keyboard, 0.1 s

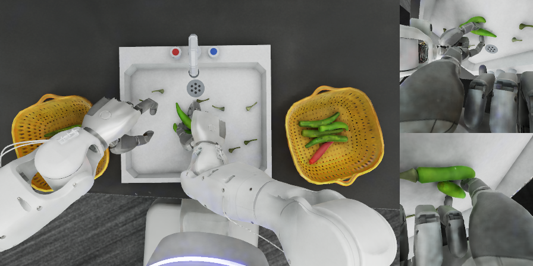R -44 836 20, -39 91 13, -59 -14 -80, 30, tips -46 -75 197, -45 -112 195, -24 -75 101, -4 -76 95, 16 -83 86. L -119 700 10, 37 93 -4, 11 0 99, 36, tips -47 71 200, -45 114 199, -21 73 101, -1 75 98, 17 80 87. Camera 856, -1 100 -2, 100 1 0

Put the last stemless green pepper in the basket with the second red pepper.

R> f1 x14 thumb 1 -3 -1 index 1 3 -1 L> z2
